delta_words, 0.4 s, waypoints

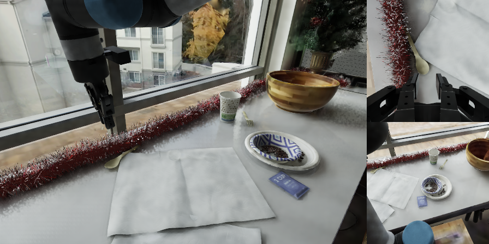R -186 232 468, 11 99 9, 61 0 -79, 26. Camera 390, 1 45 89, 100 -3 0

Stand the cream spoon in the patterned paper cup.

R right 3 down 57 away 29 tipaway 18 ccw 15 tipright 13 close 1
